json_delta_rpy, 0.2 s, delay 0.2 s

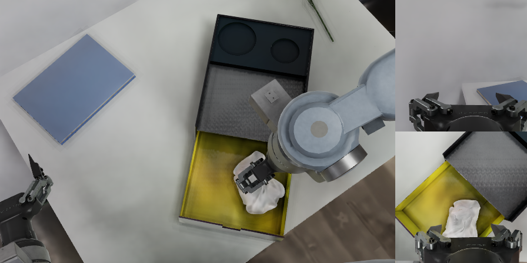R 274 -174 94, 14 1 -99, 2 -100 0, 91. L 537 206 107, 95 -14 -28, -15 -99 2, 103. Camera 135 63 931, 30 -20 -93, -56 -83 0

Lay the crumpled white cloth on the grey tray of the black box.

{"right": {"position": {"x": -3.3, "y": 2.9, "z": -1.1}, "rotation": {"roll": -0.2, "pitch": 0.7, "yaw": -0.3}}}
